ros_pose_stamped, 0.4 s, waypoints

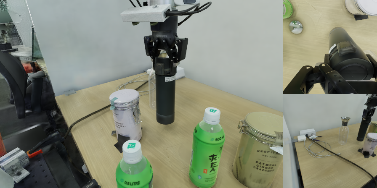R 507 -78 235, 2 -1 -100, -1 100 -1, 64. Camera 123 -399 404, 59 67 -45, 73 -68 -5
pose: {position: {x: 0.5069, y: -0.0781, z: 0.2346}, orientation: {x: -0.007, y: 1.000, z: -0.007, w: 0.008}}
gripper: {position: 0.0637}

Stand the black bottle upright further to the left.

pose: {position: {x: 0.5218, y: -0.0507, z: 0.2065}, orientation: {x: 0.001, y: 1.000, z: 0.002, w: -0.002}}
gripper: {position: 0.0240}
